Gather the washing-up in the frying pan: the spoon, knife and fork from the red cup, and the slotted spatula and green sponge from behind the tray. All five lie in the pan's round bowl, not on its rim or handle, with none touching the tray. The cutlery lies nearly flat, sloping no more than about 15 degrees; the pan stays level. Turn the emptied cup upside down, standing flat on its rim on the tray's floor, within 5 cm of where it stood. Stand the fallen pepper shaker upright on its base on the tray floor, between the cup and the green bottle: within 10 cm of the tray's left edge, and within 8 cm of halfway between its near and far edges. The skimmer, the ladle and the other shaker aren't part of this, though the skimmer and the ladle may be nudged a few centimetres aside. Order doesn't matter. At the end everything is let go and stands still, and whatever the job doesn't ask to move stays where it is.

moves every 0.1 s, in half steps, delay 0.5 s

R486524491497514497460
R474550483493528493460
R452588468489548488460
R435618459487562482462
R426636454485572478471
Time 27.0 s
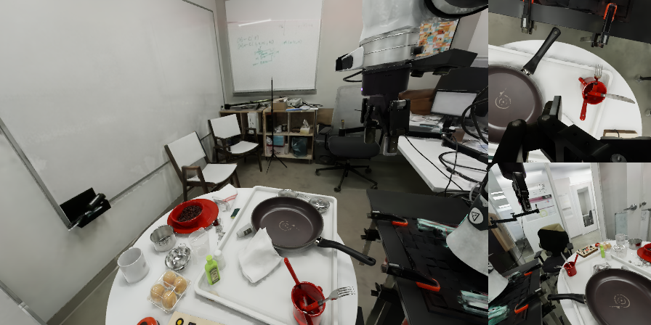C526 R570549348506599488485489402089e676458318

R421644455486576475481
R419646455484578474490
R416644455484578474500
R413642455484578474500
R410642455486578475500
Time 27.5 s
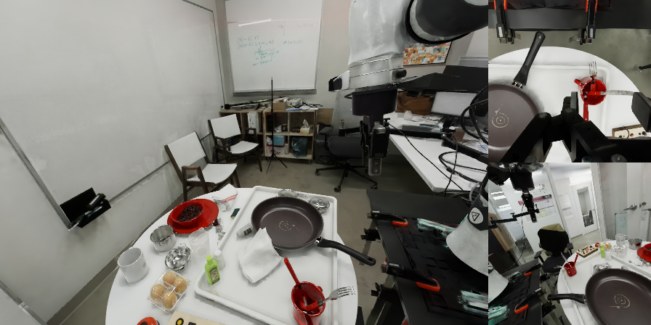C526 R563563342507598479458484411049e663453322

R407644455486578475500
R409646453486578475500
R409648453486576475500
R409650456484576477500
R415638461485570478500
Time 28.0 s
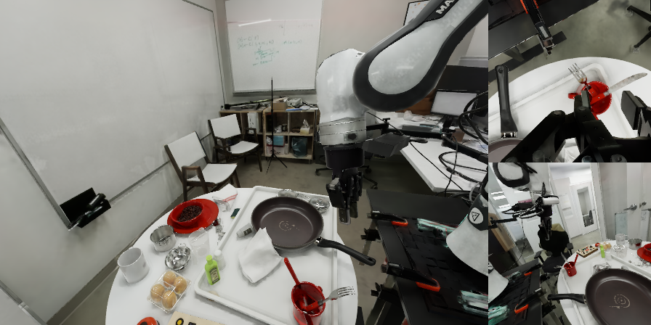C526 R550588333506593465419484444038e630448330

R424624467488562481500
R437594476491548484500
R448570482495536488500
R462540491497524494500
R472518496500516497500
